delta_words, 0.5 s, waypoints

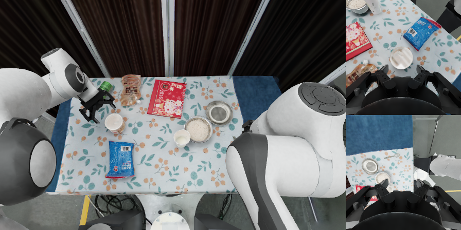R 223 576 121, -1 100 -5, -5 -5 -100, 85. L -298 787 336, 30 91 -28, -67 -1 -74, 85. Camera 878, 1 92 39, 100 -1 0

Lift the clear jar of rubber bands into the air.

L down 10 away 7 cw 1 tipright 1
